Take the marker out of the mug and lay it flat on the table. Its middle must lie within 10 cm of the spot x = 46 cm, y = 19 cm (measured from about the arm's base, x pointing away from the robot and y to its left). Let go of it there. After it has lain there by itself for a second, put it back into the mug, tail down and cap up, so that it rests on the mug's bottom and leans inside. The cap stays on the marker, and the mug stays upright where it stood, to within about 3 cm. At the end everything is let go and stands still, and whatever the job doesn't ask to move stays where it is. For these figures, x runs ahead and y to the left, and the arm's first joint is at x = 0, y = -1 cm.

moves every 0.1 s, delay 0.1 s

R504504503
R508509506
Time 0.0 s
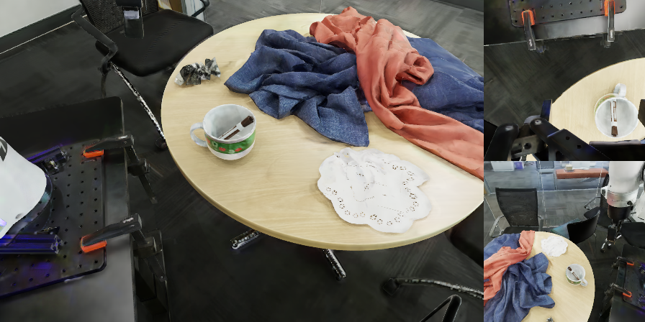C551 R463562357486598486482512598088e367461324

R517518512
R524525517501500499500
R529531521502500498487
R532533524503501498487
R532532524503501499489
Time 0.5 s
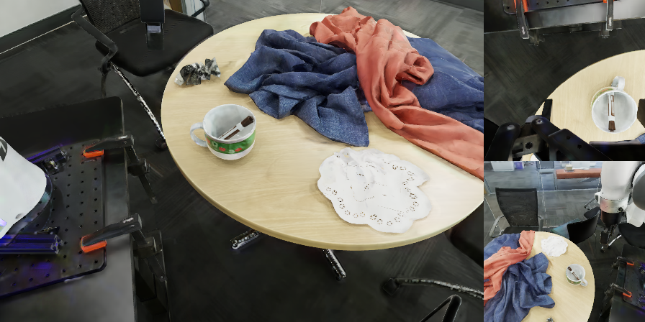C551 R470571361489599487481510598076e375459327

R532531526503501499488
R534531527503501499489
R535532529503502498490
R527523523503502499500
R526525523503502499489
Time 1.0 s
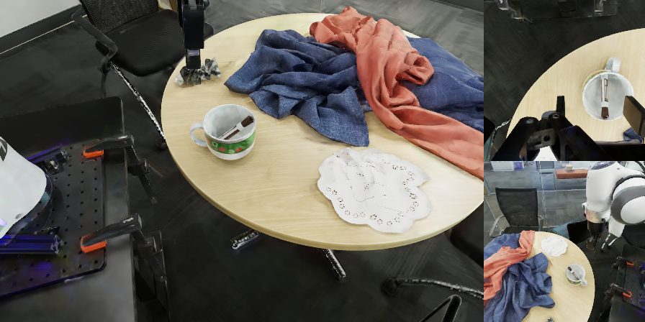C551 R480582369491599491480507598063e391457332

R528526523503502498489
R531530525503502498491
R524523521503501499500
R523528520503501499491
R524531520503501498491
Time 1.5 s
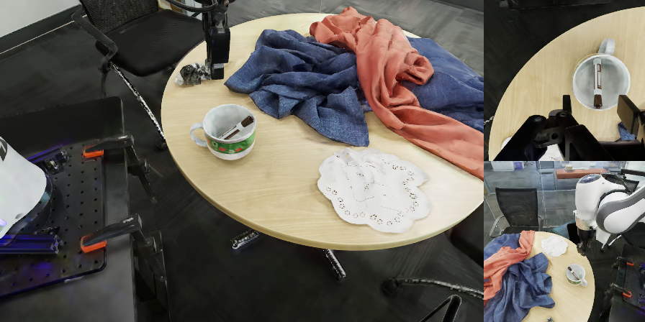C551 R488592375493600494480504598051e404458337

R523530519503501498493
R522535518503501498500
R520536516503501498500
R517531513502501498500
R514528511
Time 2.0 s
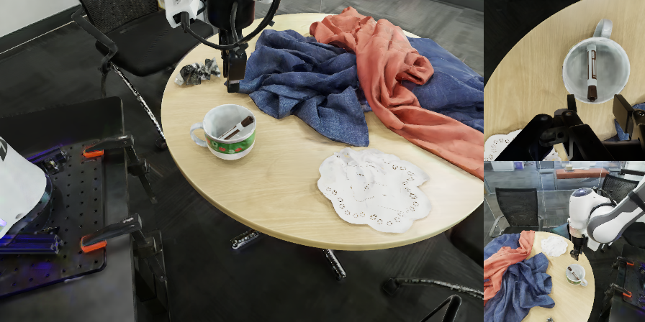C551 R493604379495600498480501598043e416461341

R512524508
R511521507501501498500
R509516505
R507513504
R507511503
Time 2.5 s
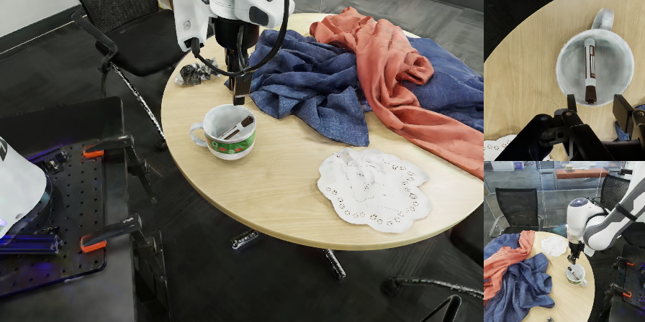C551 R495612381496600500480499598043e424464343

R507509502
R506509502
R506507502
R506508501
R506508501
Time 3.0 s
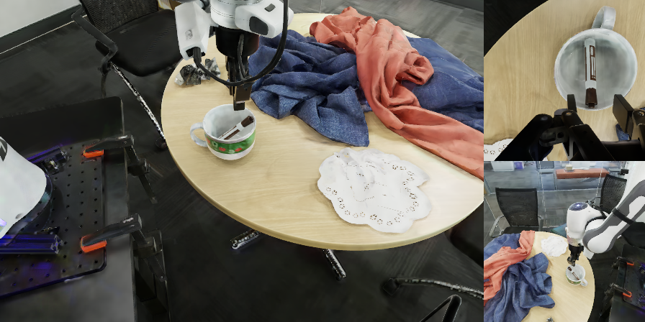C551 R495615381496600500480499598043e427465344

R506506501
R506504501
R507502501
R507500501
R506500500
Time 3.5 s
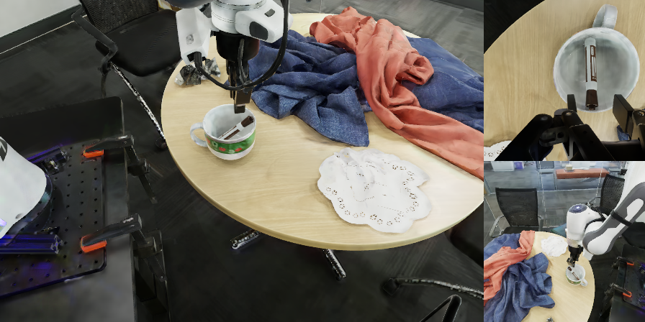C551 R496617382496600500481500598043e428466344

R504500500
hold
hold
hold
hold
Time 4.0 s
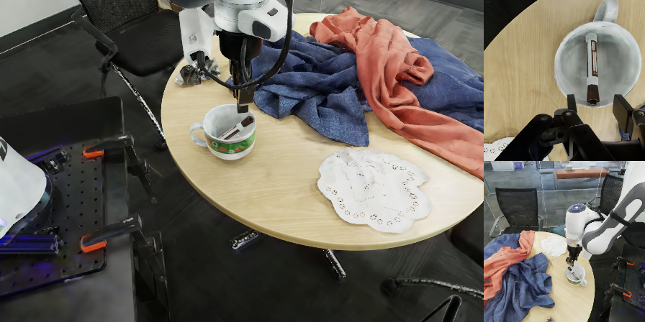C551 R497617382497600499481500598043e429467345

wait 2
R498505501
R497511503500501500500
R496523506500503500500
R495532508500504500500
R495538507500504500500
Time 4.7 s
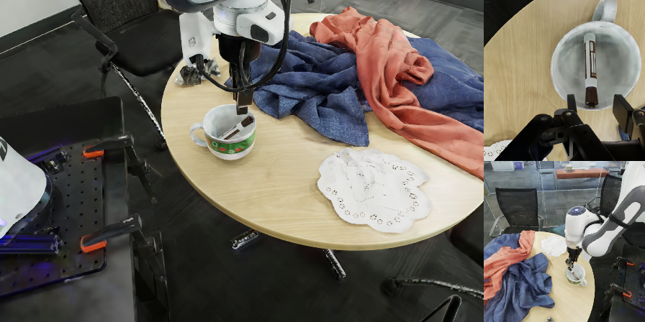C551 R496621383498600499483500599043e432469346

R496537505500503501500
R498530503
R501524502
R503519502
R503516502
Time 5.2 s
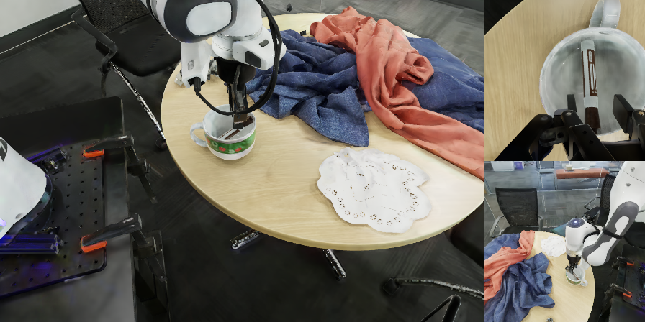C551 R494632384497600499485500599043e439474350

R502511502
R501509501
R501508501
R501509500
R501507500
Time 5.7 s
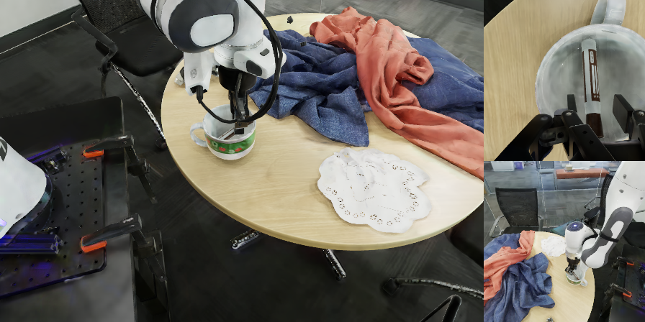C551 R495636385497600500486500599043e442477352

R500508500
R500508501
R500506501
R501504501
hold
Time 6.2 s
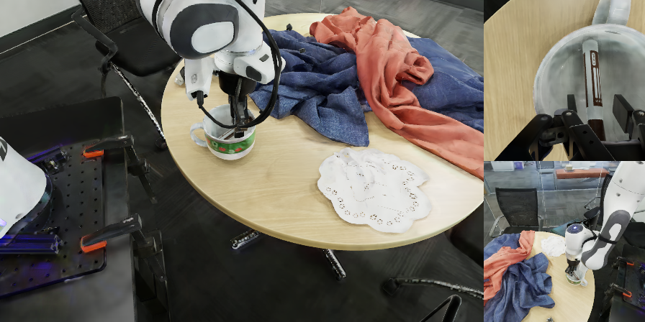C551 R494639385497600499486500599043e443478352

hold
R501500500500501500460
R500500500500501500460
R500500500500500500460
R500500500500500500469
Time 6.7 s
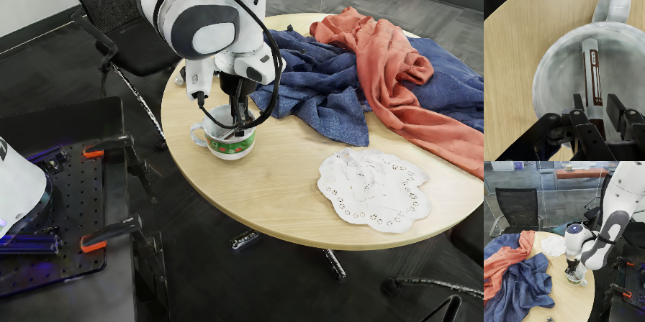C551 R495639385497600500486500599021e444479352

R500500500500500500479
R500500500500500500485
R500500500500500500485
R500500500500500500485
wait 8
R498495500
R497489499
R498482499
R498474499
R500461499500499501490
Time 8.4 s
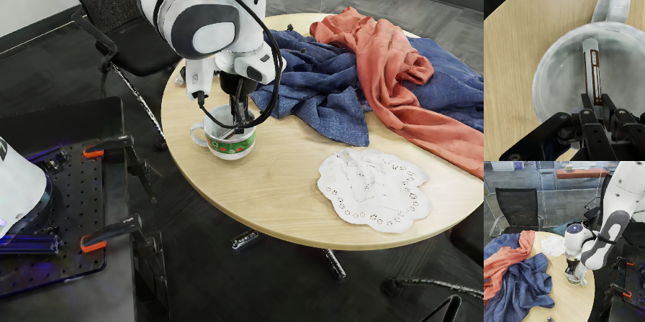C551 R496638385497600500486500599015e442477352

R500449499499498502490
R499440502497493507490
R498436504495488512490
R488447516493484516490
R479460526493482518490
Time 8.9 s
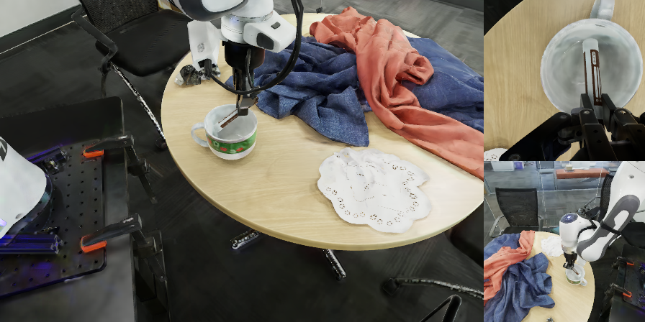C551 R497621386491599493478505597015e435472350

R479478524496486514490
R474494527495486515490
R471504528494485517490
R476507523495487515490
R477513527495485515490
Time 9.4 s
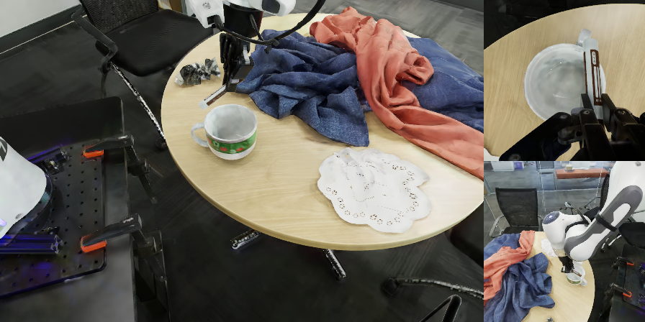C551 R488616396477596482461508592015e435473353

R476517527494484516490
R481514522495486514490
R481520523495485515490
R482525522494484517490
R486521517495487514490
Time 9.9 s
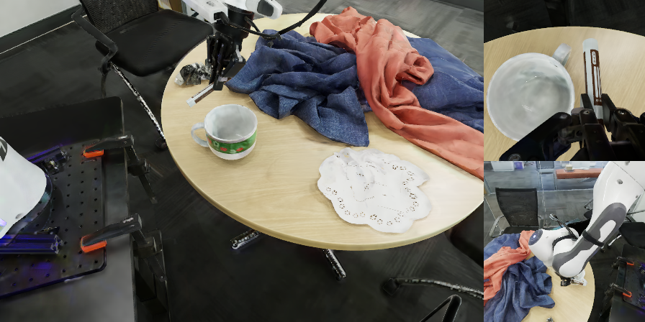C551 R480623403467589470445508583015e442481361

R489528516495486516490
R490534513494484517490
R493527510496487515490
R496532509496488514490
R498531506496489513490
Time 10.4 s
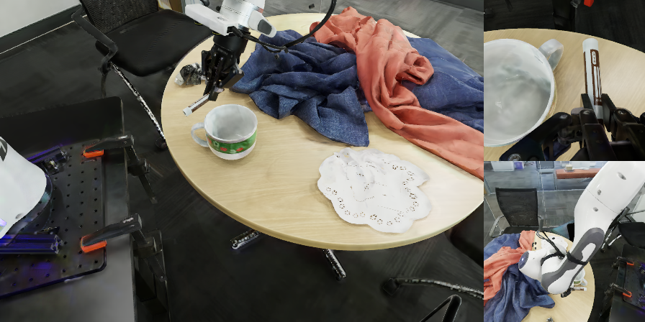C551 R477635406460581457432506573015e449495370

R499525504497491512490
R500523504499493509490
R501519504500496507490
R501515503500497506490
R500508502500497505490
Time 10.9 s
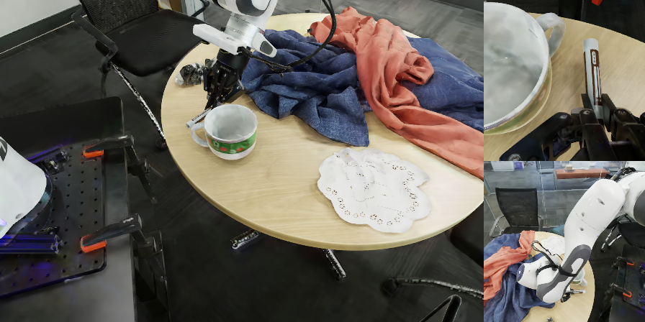C551 R477646407458577452427503569015e453506374

R500506502500497504490
R499504501500498504490
R499504501500498504490
R499504501501498504490
R499501501501498504490
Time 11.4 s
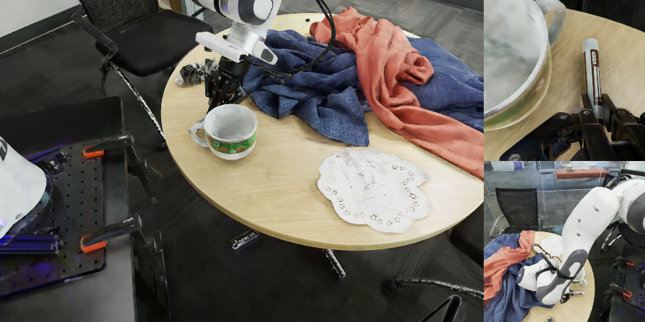C551 R477650407457576451427503568015e455511375

R499502501501498503490
R499503501501498503490
R499501502501498503490
R499500502501498503490
R499498502501498503490
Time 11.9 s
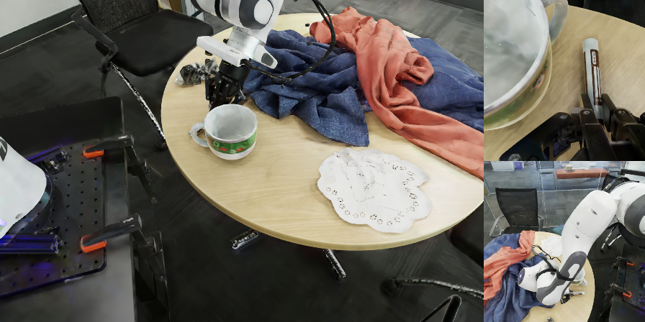C551 R477652406457576451427502568015e455512375

R499497502501498503490
R499497502501498503490
R499497502
R498497501
R498498501
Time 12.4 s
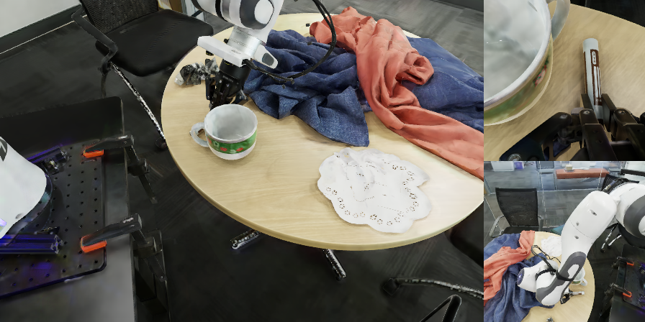C551 R477652407457576451425501566015e455513376

R498498501
R498499501
R498499501
R498500501
R498500501
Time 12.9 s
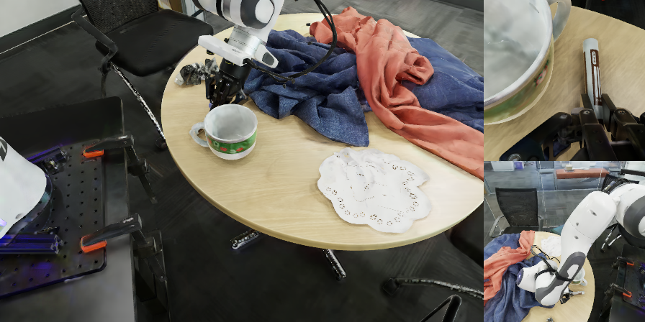C551 R477652407457575450425500566015e455513376

hold
hold
R499499500500501500524
R500499500500501500524
R500497500500500500524
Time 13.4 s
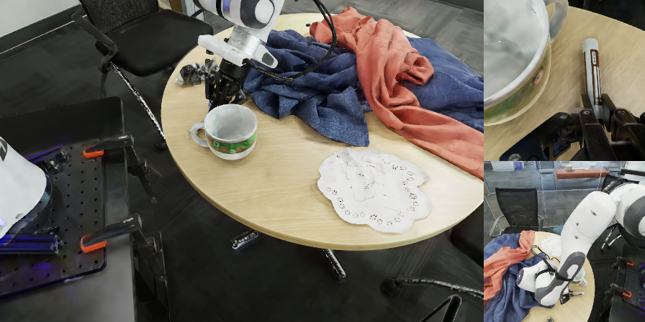C551 R477652407456575451426500567023e455513376

R501496500500500500516
R503491502500500500507
R504485503
R505479505
R506473507
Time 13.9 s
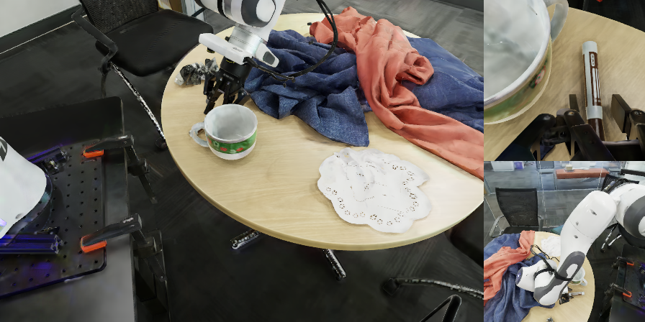C551 R478650408455575451426500567040e455512376

R505473507
R503475506
R501482503
R499489501
R498493500
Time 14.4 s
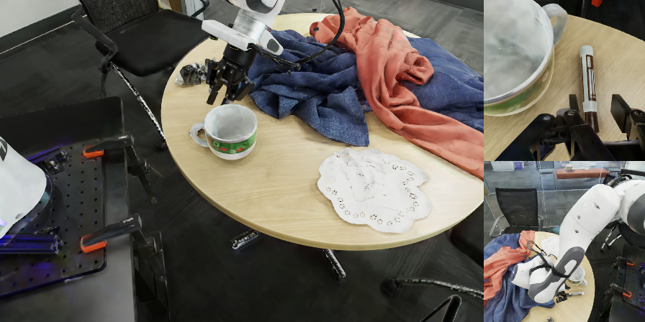C551 R479643410456575451426500567040e454510375

R498495500
R498495500
R498495500
R498495500
R498496499
R499497498
R498498497
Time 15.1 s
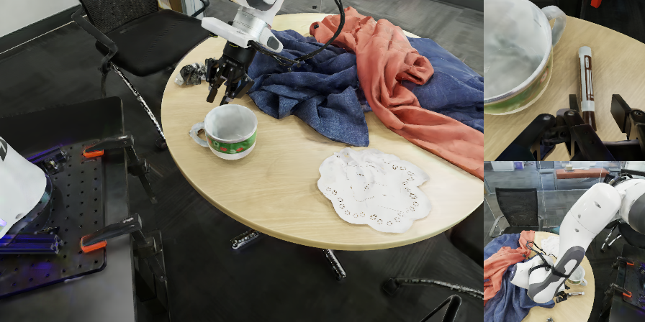C551 R479642410456575451426500567040e454509375

R498499497
R499500498
hold
hold
R501501500
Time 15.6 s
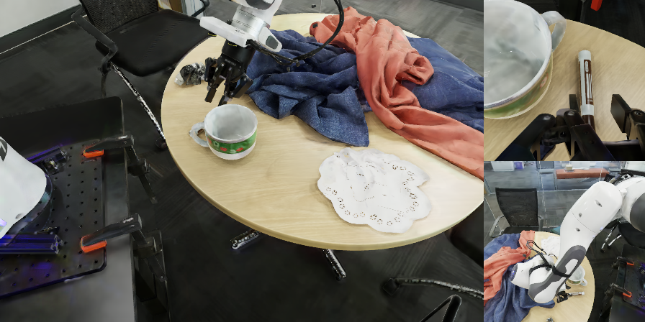C551 R479642409456575451425500567040e454509375

R501501500
R501501501
R501501501
R501502502
R501502502
R501502501
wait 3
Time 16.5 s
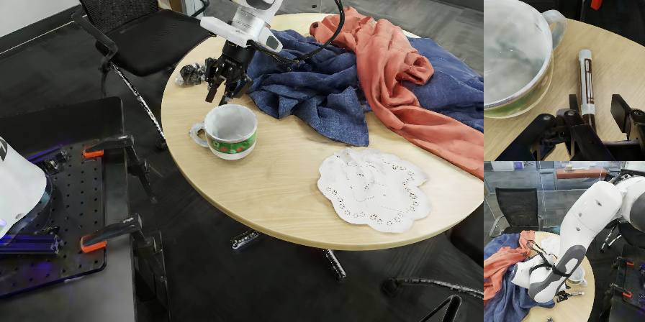C551 R479642409456575451426500567040e454509375

hold
R499506499497500502500
R498511498494500505500
R497516497494500505500
R498519499495500504500
R499519500497500503500
R501513501497499502500
R502510501
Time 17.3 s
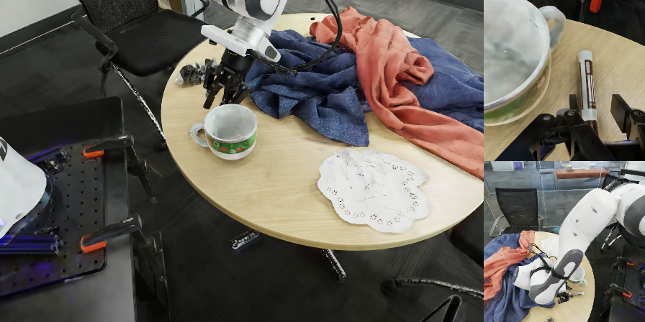C551 R477647408452572449426499567040e455513376

R503509501
R502510500
R502511500
R502512500
R504511500
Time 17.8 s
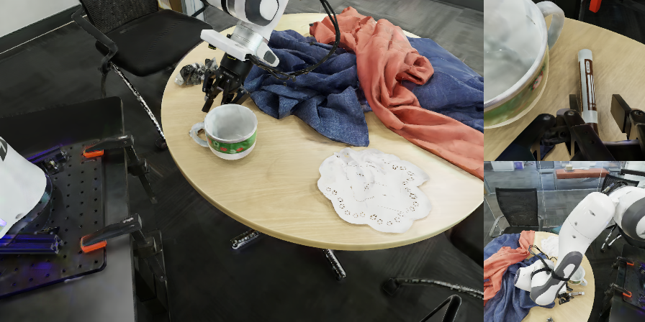C551 R476649407452571449426498567040e456515376

R505509501
R506507502
R507506502
R507506502
R506506501
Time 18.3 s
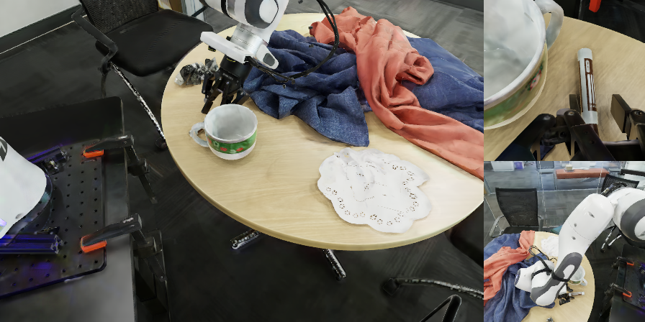C551 R476650407452571449426498567040e456516377

R504504500
R502502499
R501499498
R500497498
R500496498
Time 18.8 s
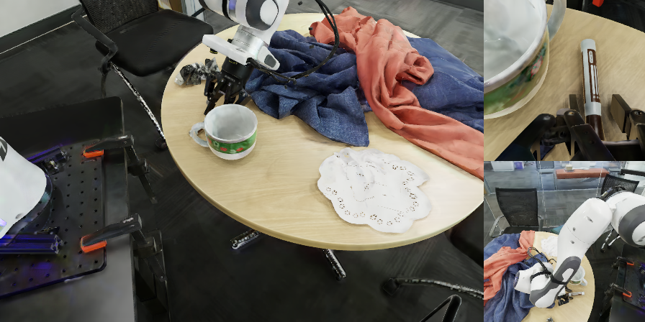C551 R477652408453571447425500567040e456519378

R499497498
R499498499
R499498499
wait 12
R498500499
hold
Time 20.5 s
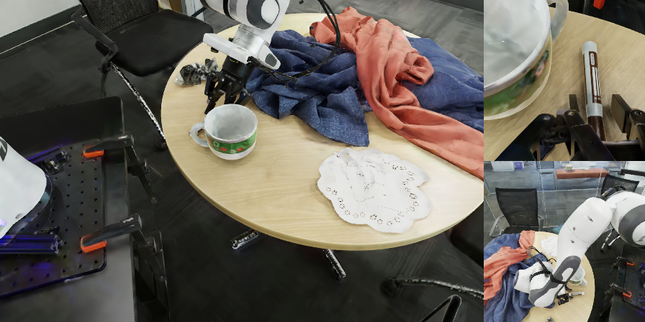C551 R477651407453570447425500566040e456518378

hold
hold
hold
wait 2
R500501501500501500460
R500501501500501500460
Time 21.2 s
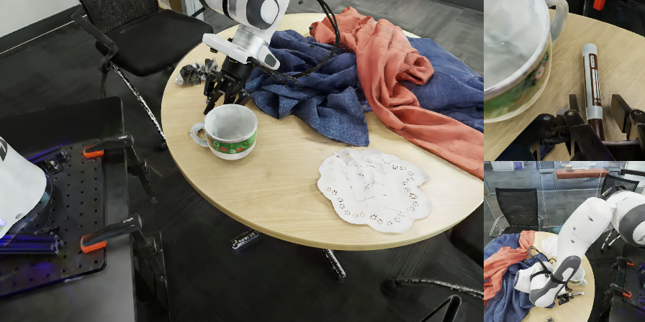C551 R477651407453570447425500566037e456518378

R500501501500501500462
R500501501500501500473
R500501502500501500483
R500501502500501500486
R500501502500500500486
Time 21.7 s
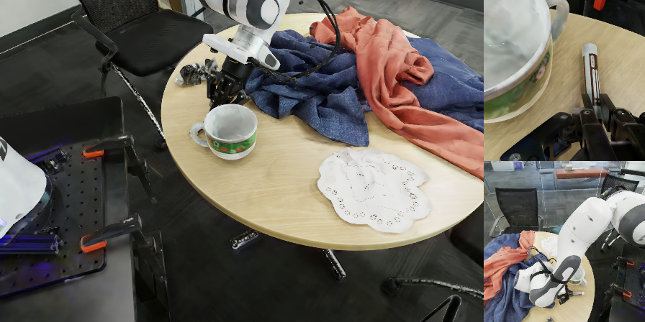C551 R477651407453570447425500566014e455517378

R500501502500500500486
R500501502
R500501502
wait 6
R500495501
R500488500
R499475500
R499462499
R499449497504501496490
R498441495507500493490
R496438491513500488490
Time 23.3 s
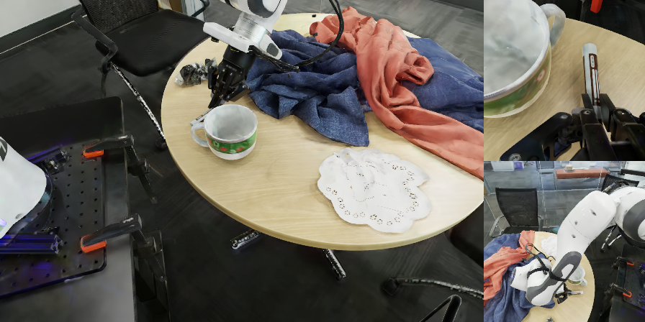C551 R479642410454573449425500567014e453509375

R495438488517500484490
R495441481519500482490
R495443474520500481490
R498448466520500480490
R502453460520499480490
